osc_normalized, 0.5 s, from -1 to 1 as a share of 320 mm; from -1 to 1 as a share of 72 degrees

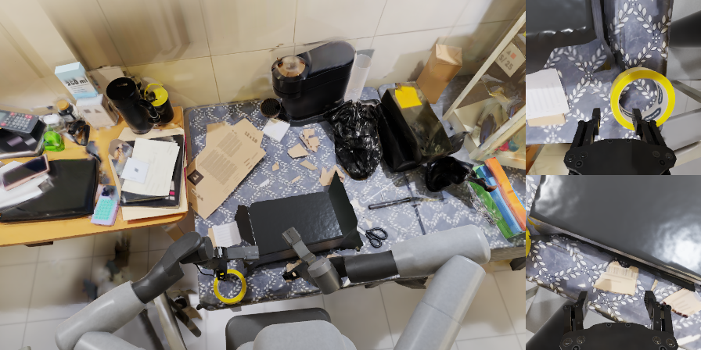R 299 -60 97, 30 17 -94, 47 -88 -1, 72. L 316 160 100, 0 -21 -98, -100 -1 0, 42. Camera 79 48 1250, 44 -2 -90, -9 -100 -2

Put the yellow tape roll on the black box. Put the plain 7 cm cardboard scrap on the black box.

[0.052, 0.001, -0.098, 0.012, -0.053, -0.281, -1.00, 0.000, -0.001, 0.002, 0.001, 0.000, 0.000, -0.16]
